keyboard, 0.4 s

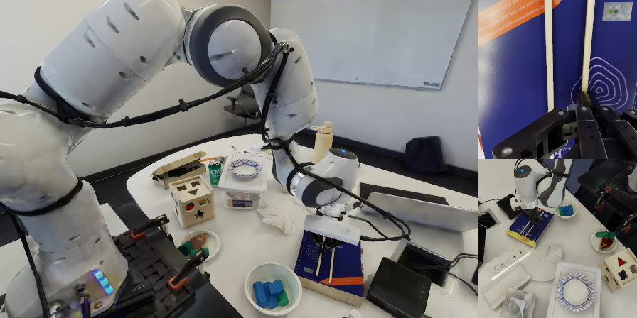R 251 593 541, -1 100 2, -90 -2 43, 4. Camera 650, -1 44 90, 100 2 0

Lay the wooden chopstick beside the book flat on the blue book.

> x4
